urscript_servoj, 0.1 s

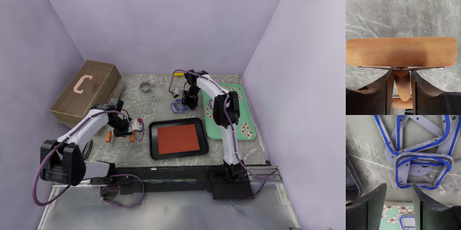R joints 21 134 116 -69 -14 -68, 424 -139 54, -5 24 -97, 100 -1 -5, 42. L joints -11 77 52 -60 19 76, 214 242 93, 0 -35 -94, -100 -4 1, 23. Camera -120 9 862, 50 -3 -86, -2 -100 2
servoj([0.3611, 2.3473, 2.0300, -1.2096, -0.2415, -1.1851]) # right
rq_move(138) # right
servoj([-0.1906, 1.3433, 0.8999, -1.0552, 0.3366, 1.3317]) # left
rq_move(192) # left

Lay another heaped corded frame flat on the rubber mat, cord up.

servoj([0.3584, 2.3539, 2.0323, -1.1619, -0.2946, -1.1281]) # right
rq_move(136) # right
rq_move(255) # left
